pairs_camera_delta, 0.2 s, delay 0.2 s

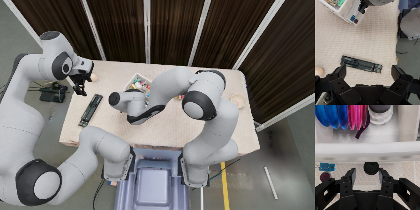R -152 34 1114, 18 19 96, 81 53 -26, 44. L -375 -92 875, 4 49 87, -7 87 -48, 85. Camera 1119, 1 -46 -89

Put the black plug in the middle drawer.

R: position x=+1 y=-11 z=-23 rotation rx=+0.6 ry=+0.3 rz=-0.3 grip=+4 | L: position x=+0 y=+0 z=+0
